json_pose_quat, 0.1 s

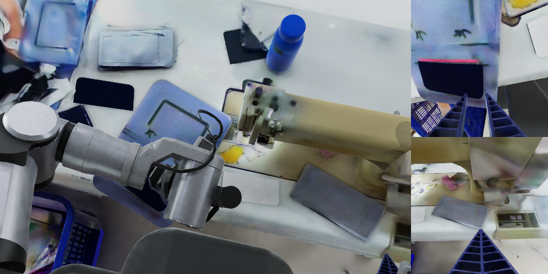R 197 -349 151, 77 0 -64, 0 -100 0, 0. L 243 80 57, 8 19 -98, -34 -92 -21, 31. Camera 139 -15 1134, 21 5 -98, 21 -98 0
{"right": {"position": [0.197, -0.349, 0.151], "rotation": [0.001, -0.906, 0.000, -0.422], "gripper": 0.000}, "left": {"position": [0.243, 0.080, 0.057], "rotation": [0.102, -0.979, 0.175, -0.025], "gripper": 0.031}}

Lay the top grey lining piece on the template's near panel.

{"right": {"position": [0.198, -0.349, 0.151], "rotation": [0.000, -0.906, 0.001, -0.423]}, "left": {"position": [0.250, 0.055, 0.060], "rotation": [0.065, -0.972, 0.212, -0.075], "gripper": 0.032}}
